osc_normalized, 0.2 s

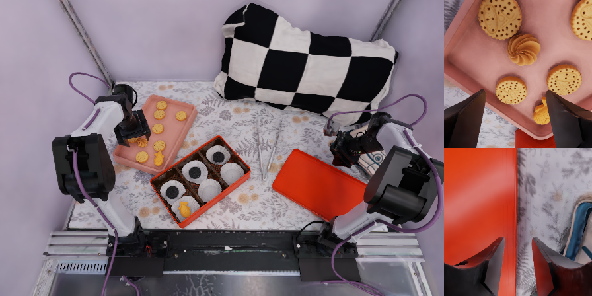R 290 -388 73, 28 42 -86, 84 -54 2, 34. L 367 352 87, 28 17 -95, 42 -91 -4, 66. Camera -123 11 857, 51 2 -86, 1 -100 -2

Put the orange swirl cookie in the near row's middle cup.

[0.000, 0.000, 0.000, 0.000, 0.000, 0.000, 0.25, 0.020, 0.011, -0.022, -0.001, 0.001, -0.007, -0.48]
